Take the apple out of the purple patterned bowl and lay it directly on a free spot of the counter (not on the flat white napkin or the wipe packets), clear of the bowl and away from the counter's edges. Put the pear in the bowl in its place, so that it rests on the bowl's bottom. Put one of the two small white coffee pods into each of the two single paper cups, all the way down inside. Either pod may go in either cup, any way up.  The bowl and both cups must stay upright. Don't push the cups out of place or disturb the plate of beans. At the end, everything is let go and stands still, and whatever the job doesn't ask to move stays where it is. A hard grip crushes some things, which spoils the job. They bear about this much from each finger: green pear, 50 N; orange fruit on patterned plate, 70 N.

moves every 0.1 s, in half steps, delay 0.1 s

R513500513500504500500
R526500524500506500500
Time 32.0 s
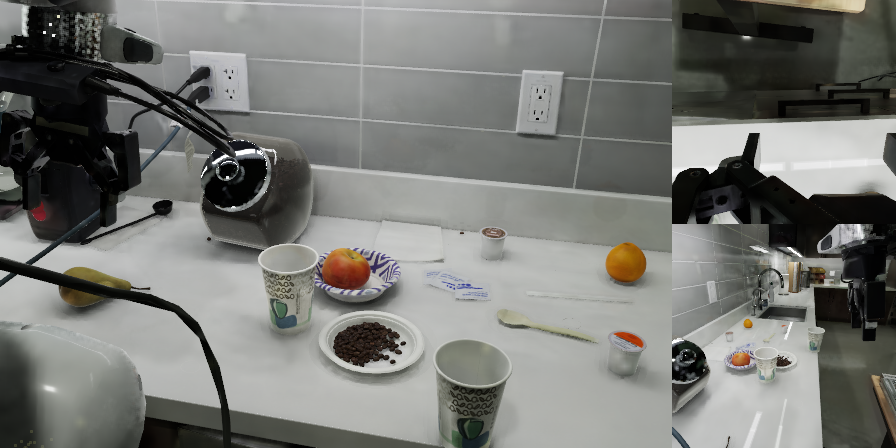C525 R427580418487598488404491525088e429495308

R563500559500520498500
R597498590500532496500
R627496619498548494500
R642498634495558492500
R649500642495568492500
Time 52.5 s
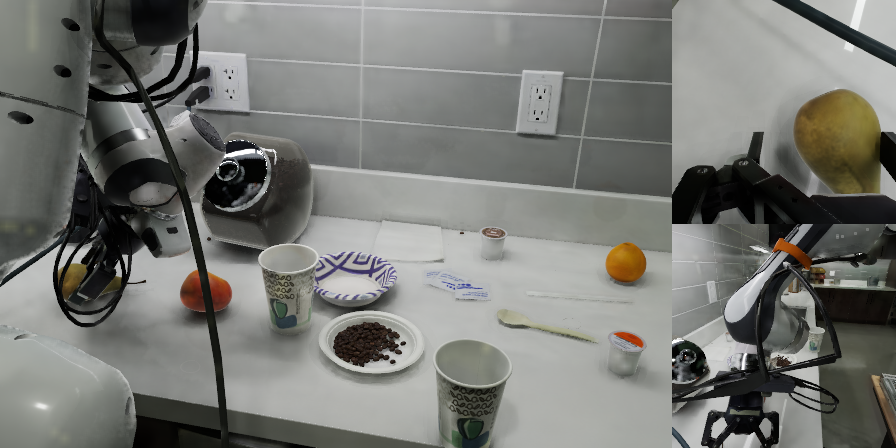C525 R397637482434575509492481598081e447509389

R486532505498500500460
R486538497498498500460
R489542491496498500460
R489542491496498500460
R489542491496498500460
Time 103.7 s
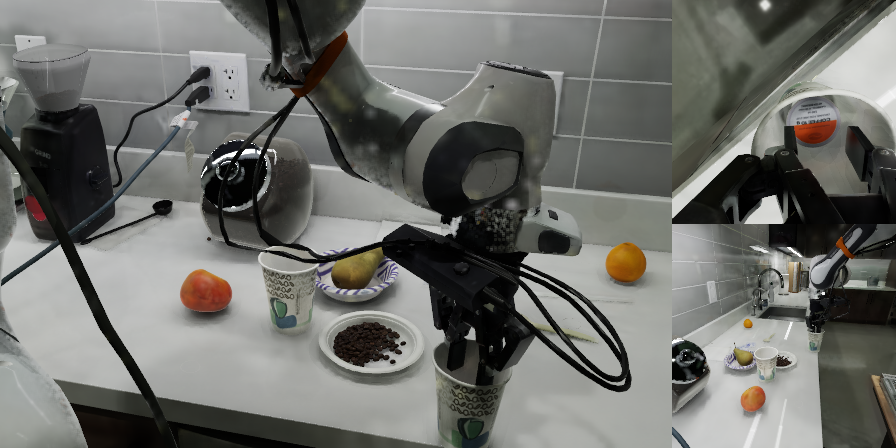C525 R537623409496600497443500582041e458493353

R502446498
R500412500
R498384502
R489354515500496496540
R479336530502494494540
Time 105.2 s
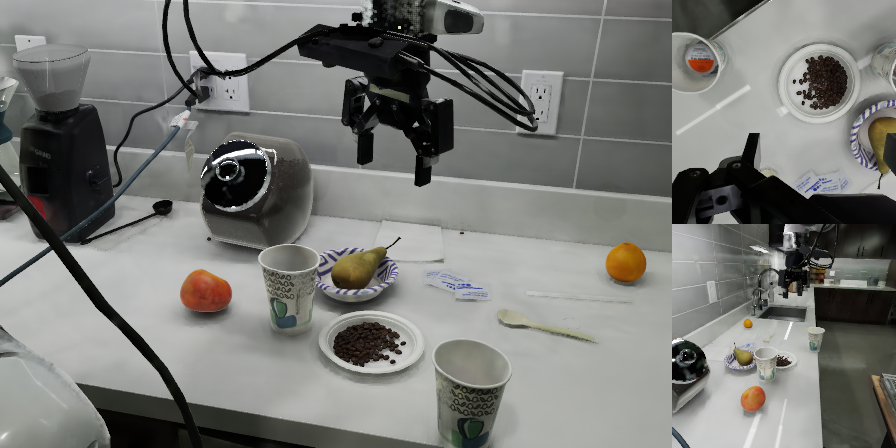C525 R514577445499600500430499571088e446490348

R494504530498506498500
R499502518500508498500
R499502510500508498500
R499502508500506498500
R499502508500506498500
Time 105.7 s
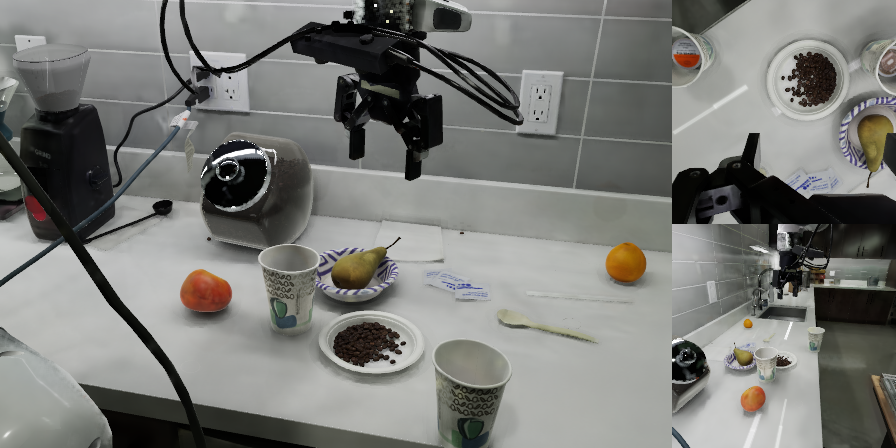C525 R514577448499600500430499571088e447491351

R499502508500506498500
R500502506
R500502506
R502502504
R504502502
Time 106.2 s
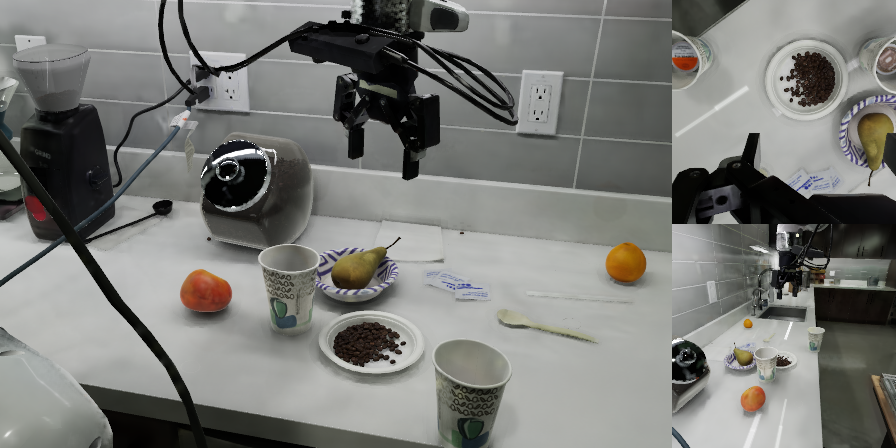C525 R513577449499600500432500573088e447491351

R504500502
R504500500
R504500500
R504500500
hold
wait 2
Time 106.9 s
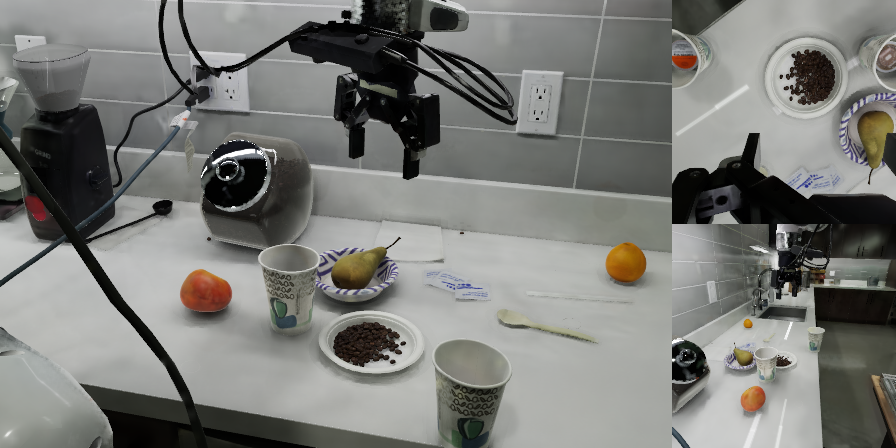C525 R513577449500600500432500573088e447491351

hold
hold
hold
hold
hold
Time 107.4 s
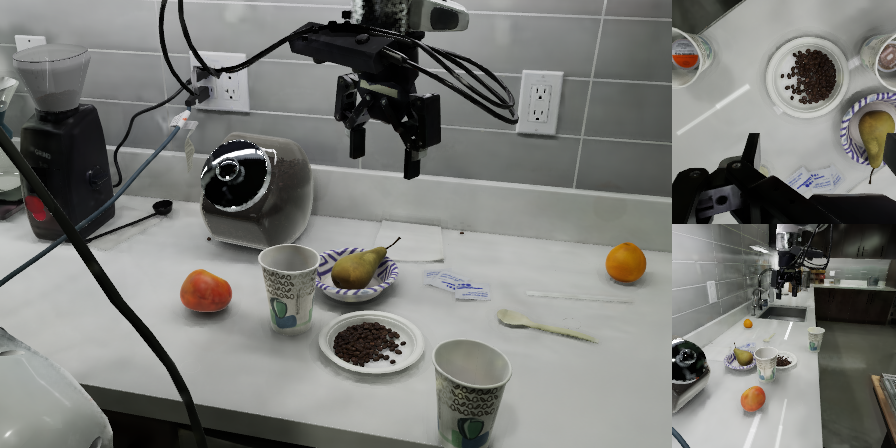C525 R514577449500600500432500573088e447491351

hold
hold
hold
hold
hold
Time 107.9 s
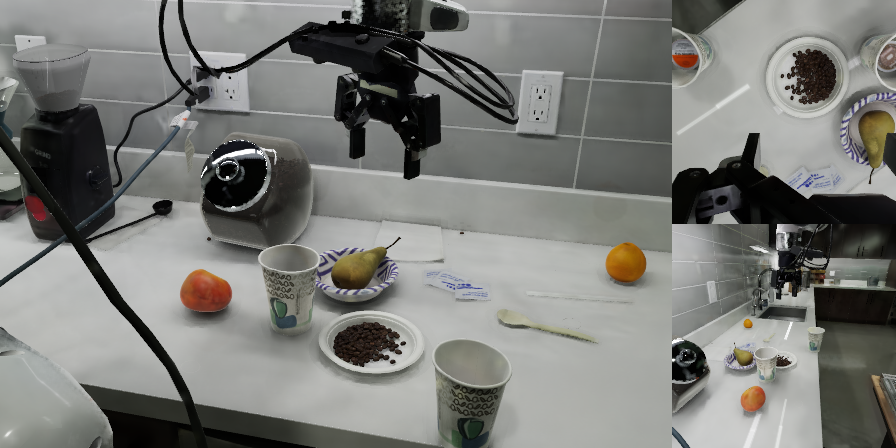C525 R514577449500600500432500573088e447491351

hold
hold
hold
hold
hold
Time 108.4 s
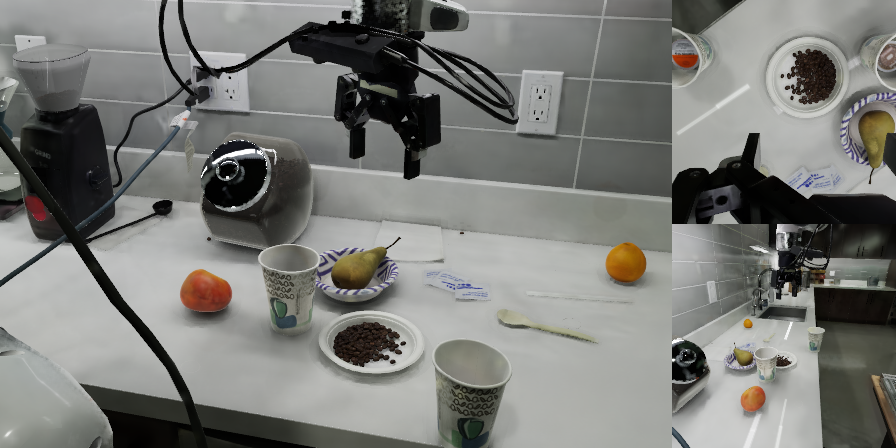C525 R514577449500600500432500573088e447491351

done
